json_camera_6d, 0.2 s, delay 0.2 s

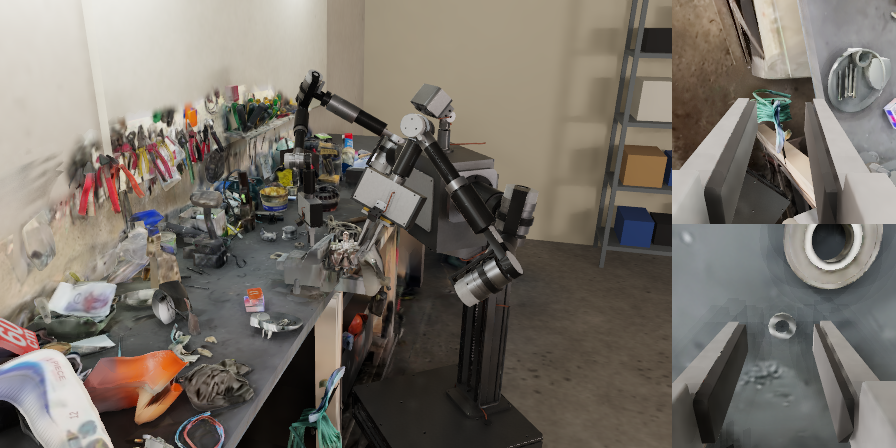R -90 60 2105, 1 94 34, -34 -32 88, 27. L 69 45 1389, -43 87 23, -81 -48 32, 18. Camera 805, 0 -94 -34
{"right": {"position": [-0.090, 0.060, 2.105], "rotation": [-0.939, 0.125, -0.319, -0.342, -0.321, 0.883], "gripper": 0.027}, "left": {"position": [0.069, 0.045, 1.389], "rotation": [-0.394, 0.047, -0.918, -0.813, -0.483, 0.325], "gripper": 0.018}}

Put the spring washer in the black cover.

{"right": {"position": [-0.090, 0.065, 2.107], "rotation": [-0.938, 0.126, -0.322, -0.346, -0.326, 0.880], "gripper": 0.027}, "left": {"position": [0.068, 0.047, 1.390], "rotation": [-0.394, 0.050, -0.918, -0.813, -0.485, 0.322], "gripper": 0.017}}
